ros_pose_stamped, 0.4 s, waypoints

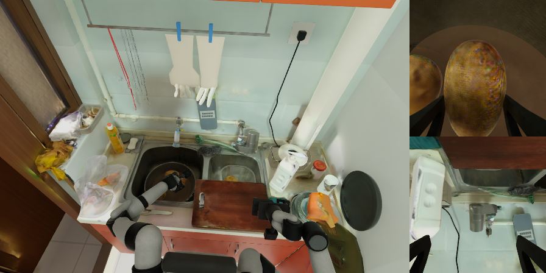R 276 -250 420, 78 1 -63, 0 100 0, 89. L 522 173 68, 37 -10 -92, -78 -57 -24, 58. Camera -108 -6 1189, 68 3 -73, 6 -100 2
right_pose: {position: {x: 0.2758, y: -0.2501, z: 0.4203}, orientation: {x: -0.001, y: 0.903, z: 0.002, w: 0.430}}
right_gripper: {position: 0.0894}
left_pose: {position: {x: 0.5224, y: 0.1730, z: 0.0677}, orientation: {x: -0.866, y: 0.460, z: -0.190, w: 0.040}}
left_gripper: {position: 0.0583}

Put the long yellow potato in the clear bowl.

left_pose: {position: {x: 0.5245, y: 0.1860, z: 0.1840}, orientation: {x: -0.825, y: 0.526, z: -0.207, w: 0.011}}
left_gripper: {position: 0.0472}
